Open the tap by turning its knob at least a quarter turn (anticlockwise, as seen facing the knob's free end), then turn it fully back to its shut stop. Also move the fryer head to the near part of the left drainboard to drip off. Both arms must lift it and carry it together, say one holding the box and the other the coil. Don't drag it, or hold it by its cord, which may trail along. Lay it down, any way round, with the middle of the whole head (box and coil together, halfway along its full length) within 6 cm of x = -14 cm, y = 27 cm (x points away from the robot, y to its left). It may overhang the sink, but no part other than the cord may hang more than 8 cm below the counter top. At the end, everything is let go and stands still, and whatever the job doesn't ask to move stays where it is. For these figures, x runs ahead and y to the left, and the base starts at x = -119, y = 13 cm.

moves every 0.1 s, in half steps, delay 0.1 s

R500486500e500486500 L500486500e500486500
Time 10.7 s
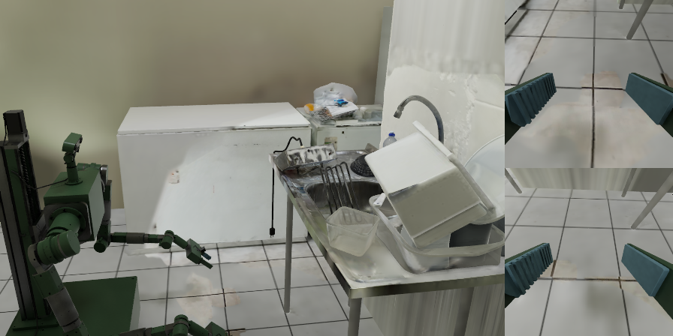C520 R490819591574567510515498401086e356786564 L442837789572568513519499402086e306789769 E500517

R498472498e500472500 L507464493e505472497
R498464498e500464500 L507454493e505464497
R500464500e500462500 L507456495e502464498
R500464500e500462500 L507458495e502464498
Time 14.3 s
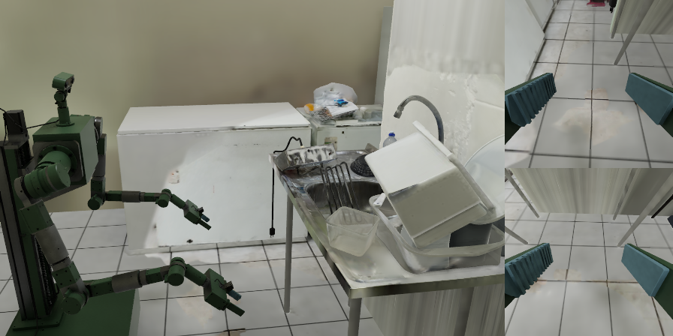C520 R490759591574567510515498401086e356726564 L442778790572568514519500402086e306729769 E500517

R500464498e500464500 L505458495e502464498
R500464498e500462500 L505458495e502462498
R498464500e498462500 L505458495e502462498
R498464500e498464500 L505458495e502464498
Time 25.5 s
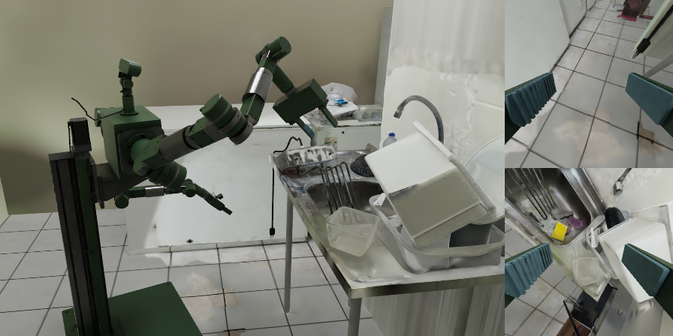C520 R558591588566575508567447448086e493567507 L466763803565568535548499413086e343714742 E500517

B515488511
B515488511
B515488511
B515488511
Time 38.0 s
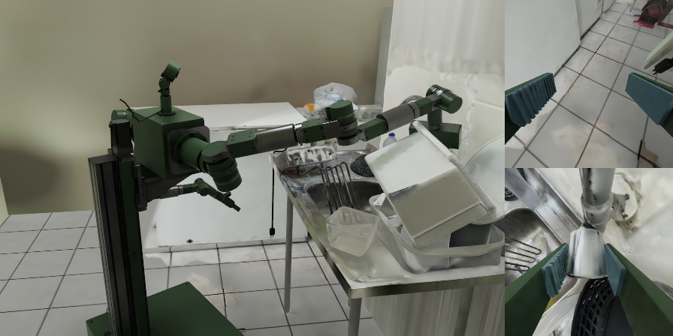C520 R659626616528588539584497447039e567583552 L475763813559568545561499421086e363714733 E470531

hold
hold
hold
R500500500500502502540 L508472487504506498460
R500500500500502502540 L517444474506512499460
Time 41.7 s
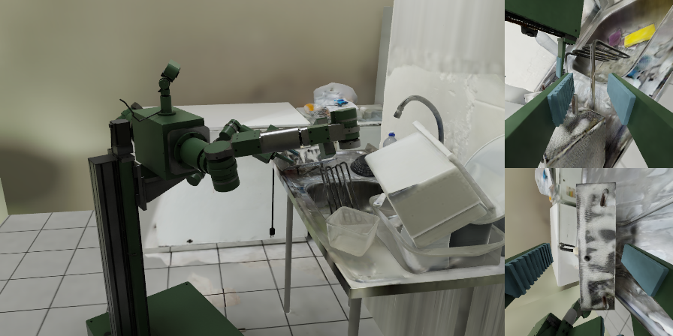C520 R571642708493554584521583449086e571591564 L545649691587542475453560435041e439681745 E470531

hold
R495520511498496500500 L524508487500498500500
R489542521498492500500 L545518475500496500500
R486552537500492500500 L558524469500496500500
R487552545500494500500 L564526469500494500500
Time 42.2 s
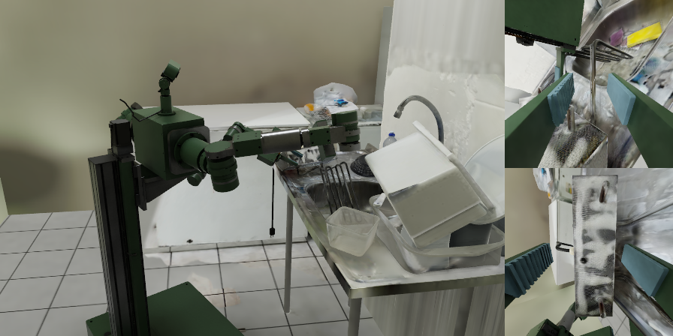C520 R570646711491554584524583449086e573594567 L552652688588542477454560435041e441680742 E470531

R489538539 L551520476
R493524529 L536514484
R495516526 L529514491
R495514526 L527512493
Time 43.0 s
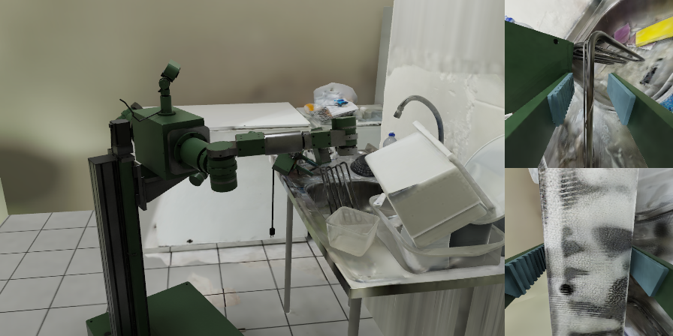C520 R567656722489554583524583449086e574601579 L565659682588542478455560434041e445678735 E470531

hold
R501504506 L502500500500500500483
R501508510 L502500498500500500483
R499506508 L502500498500502500494
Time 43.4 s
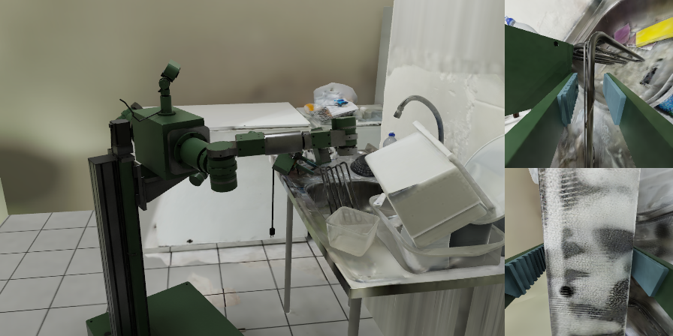C520 R567656722489554583524583449086e574601580 L565659682588542478455560434028e445677735 E470531

hold
hold
hold
R500500500500500500460 L500500500500500500475
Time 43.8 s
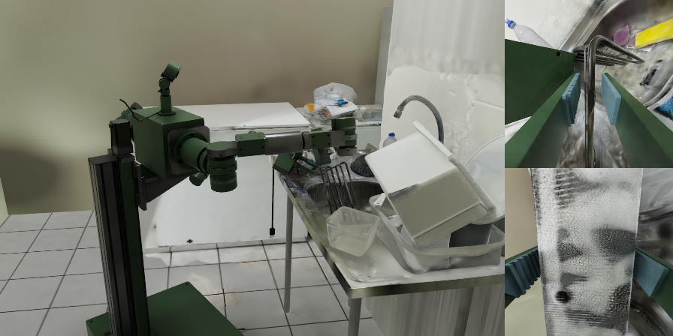C520 R567657723489554583524583449086e574601580 L566658682588542478455560434025e445677735 E470531

R500500500500500500460 L500500500500500500475
R500500500500500500460 L500500500500500500490
R500498500500500500460 L500498500500498500493
R500498500500500500460 L500498500500498500493
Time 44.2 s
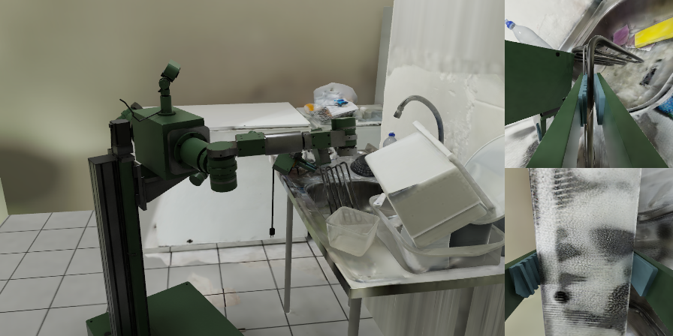C520 R567657723489554583524583449074e574601580 L566659681588542477454560434008e445677735 E470531

L500498500500500500493
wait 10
R502486498496504500490 L494480499496504500493
R502472498492510499490 L490460499490510501493
R504456504488514499490 L485442504486514500493
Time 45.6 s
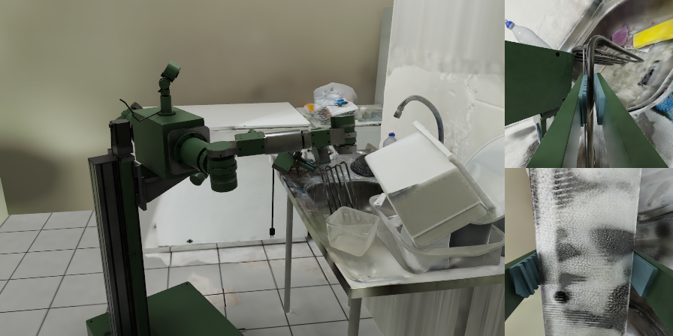C520 R567657722491557582523581446074e573597582 L565657681587543475452558434008e445676736 E470531

R503448510484516496490 L480428514486516496493
R502456518482518496490 L475432525482520496493e499474574
R501466524480522496490 L472442531480522498493e492476588
R498472538478522495490 L468446549478522497493
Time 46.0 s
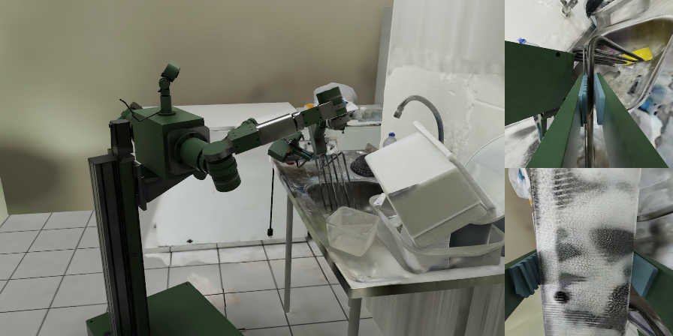C520 R568650724502567574514573433074e566578590 L560645684582538458444549434008e446672747 E470531

R496474550478522495490 L467446563478524497493
R490478571484516496490 L470460583484518496493
R486482587488510497490 L475470598488510497493
R481490596494504499490 L480484600494504499493e463484576
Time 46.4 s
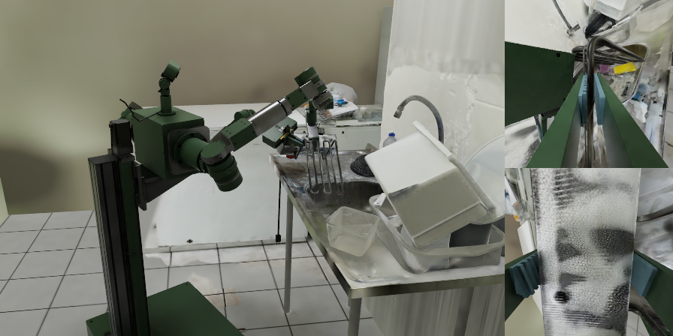C520 R568646736514577563505563422074e554567610 L554635698576529442435542436008e440670763 E470531

R480496600 L484494603e466484571
R480500602 L484498601
R480502602 L486500601
R481508590 L487506591
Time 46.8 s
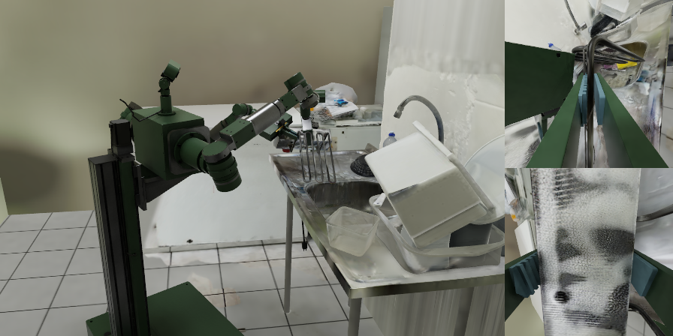C520 R565645756515578561504561421074e546574629 L550634719575528441435541436008e433668777 E470531

R483514581 L489512579
R488526547 L493526545
R494538519 L498536518
R497524506 L500522504
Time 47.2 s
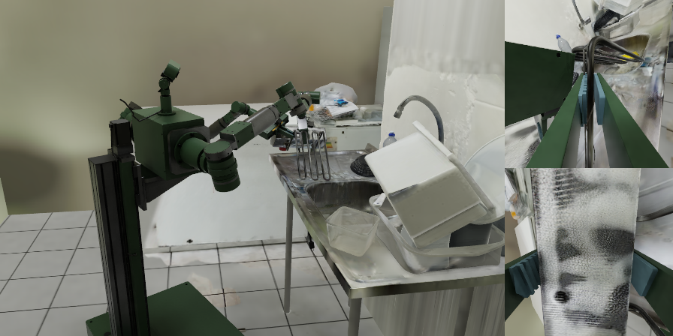C520 R562648770515577562505562421074e539584643 L547637733576529441435541436008e427668783 E470531

R500504504 L500506502
R502496502
R500496502
R500496502
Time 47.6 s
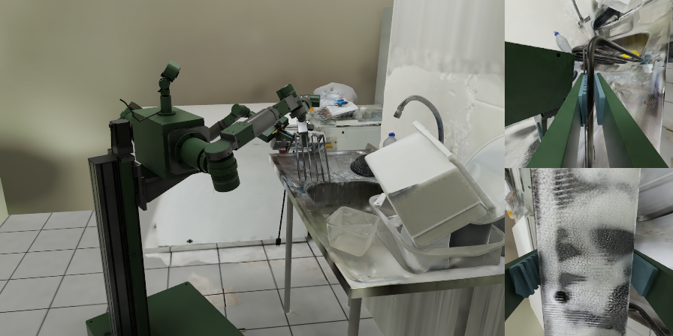C520 R562652770515578561505561421074e539586643 L547641733575528441435540436008e426670782 E470531

R500496502
R500496502
hold
R500502500 L500502500
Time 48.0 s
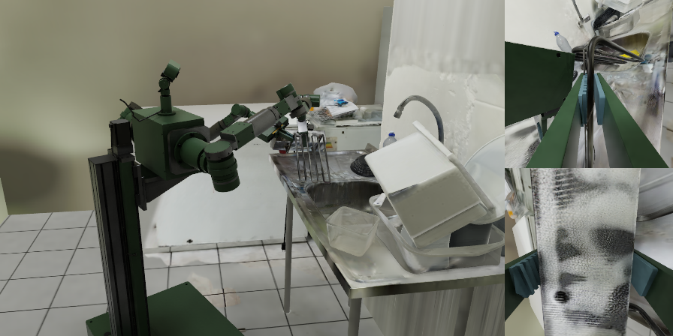C520 R562652770515578561505561421074e539586643 L547641733576528441435540436008e425670782 E470531

R500506500 L500506500
R500506500 L500506500
R500506500 L500506500
R500508500 L500508500
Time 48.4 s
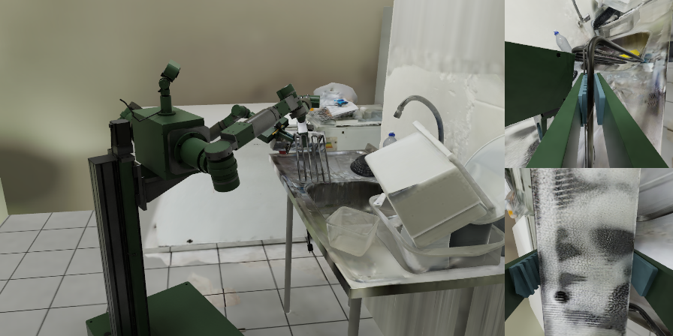C520 R562653770515578561505561421074e539586643 L547642733576528441435540436008e425670782 E470531

R500506500 L500506500
R500504500 L500504500
R500506500 L500506500
R500508500 L500508498
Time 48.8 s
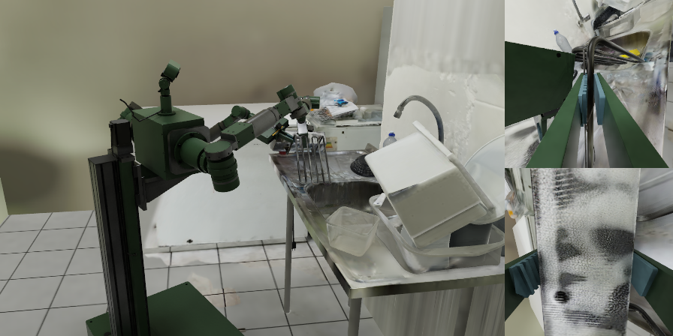C520 R562654770515577562505562421074e540587643 L548642733576528441435541436008e425671782 E470531

R500508498 L500508498
R500508498 L500506500
R500508498 L498506500
R500508498 L498504498
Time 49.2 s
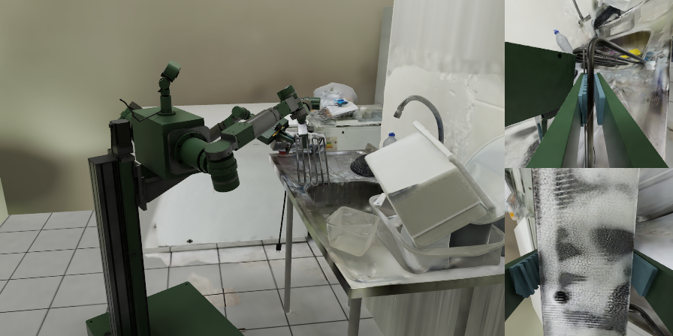C520 R562654771515577562503563422074e540587643 L548643733576528441435541436008e425671782 E470531

R500506498 L500506498
R500506498 L500506500
R500506498 L498506500
R500506500 L498508498
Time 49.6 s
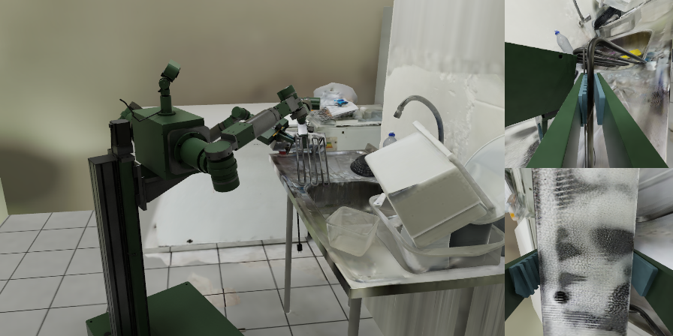C520 R562654771515577562503563422074e540587643 L548643733576527441436541435008e424672782 E470531

R500506500 L498508498
R500500500500500500490 L500500500
R500500500
hold
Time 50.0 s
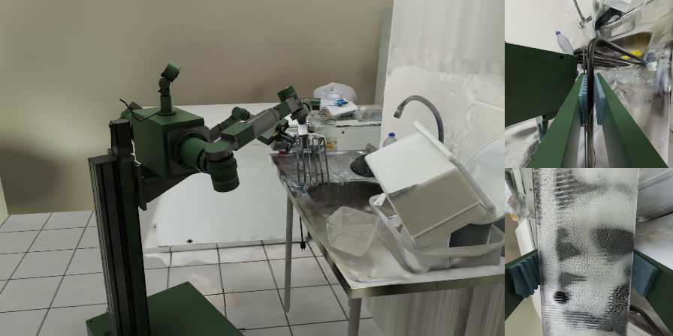C520 R562654771515576563503563422074e540587643 L548643733577526441436541435008e424672782 E470531

hold
R500502498500500500514 L498504500500500500525
R500502498500500500513 L500502500500500500525
R502502498498500500509 L500500500500500500515
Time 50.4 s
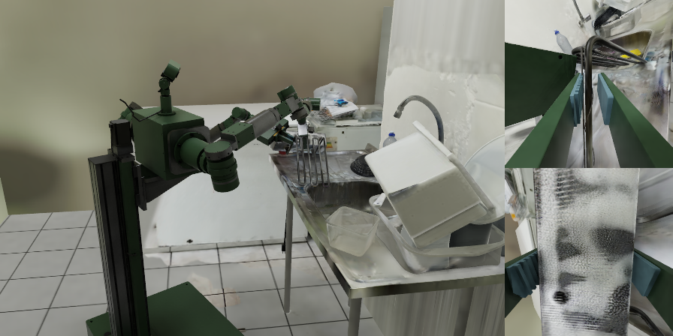C520 R563655771515576563503563423082e540587643 L548644733576527441436541435025e424672782 E470531

hold
hold
hold
hold
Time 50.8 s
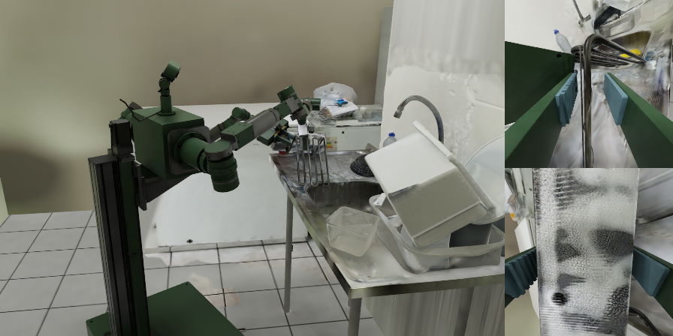C520 R563655771515576563503563422087e540587643 L548644733576527441436541435032e424672782 E470531

hold
R494476483 L484494512
R492454465 L467488524
R492428447 L451480539
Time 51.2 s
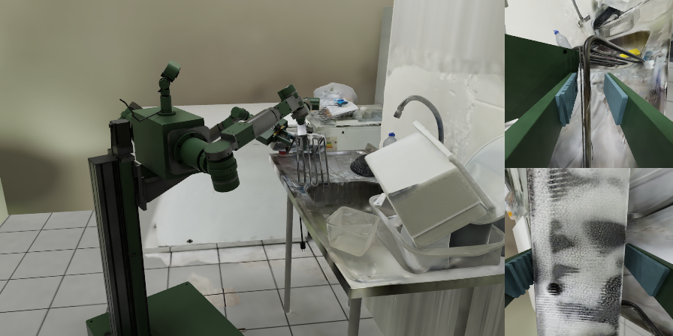C520 R561653768514577562503562422087e541584641 L546643735576527441436541436032e423672783 E470531

R491412439 L442472548
R494416449 L451472543
R496430461 L462474532
R496462479 L480484516
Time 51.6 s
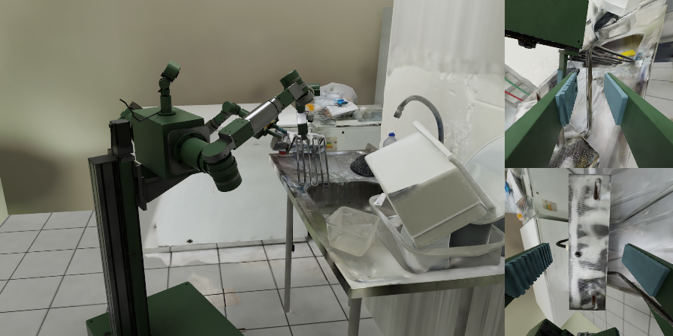C520 R559637757515577562504563422087e543571630 L535638743576527441436541435032e416672789 E470531

R501488494 L495494505
hold
hold
hold
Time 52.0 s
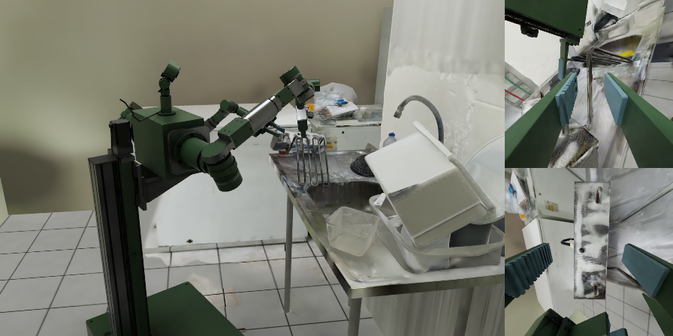C520 R559634756515577563504563422087e544568628 L534637744576527441436541435032e414671791 E470531

hold
hold
hold
hold
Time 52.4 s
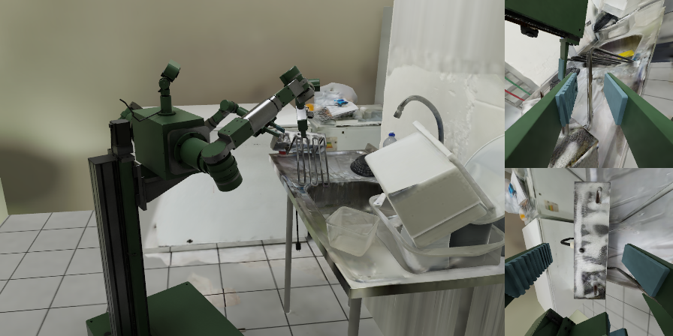C520 R559634756515577563504563422087e544568628 L534637744576527441436541435032e414671791 E470531

hold
hold
hold
hold
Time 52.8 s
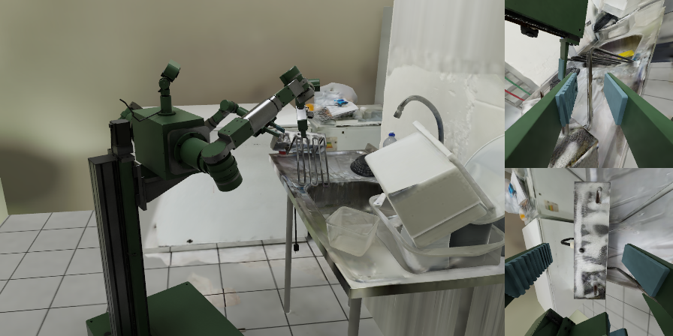C520 R559634756515577563504563422087e544568628 L534637744576527441436541435032e414671791 E470531

hold
hold
hold
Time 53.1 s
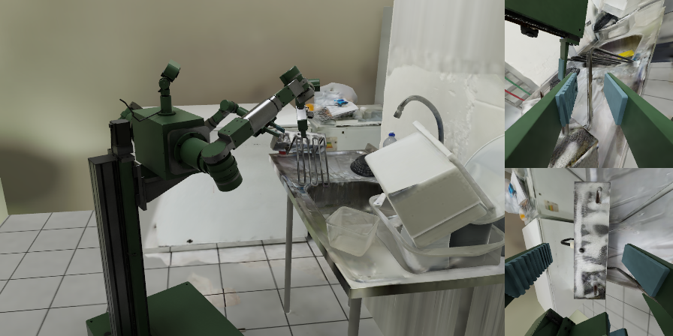C520 R559634756515577563504563422087e544568628 L534637744576527441436541435032e414671791 E470531

hold
hold
hold
hold
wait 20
done
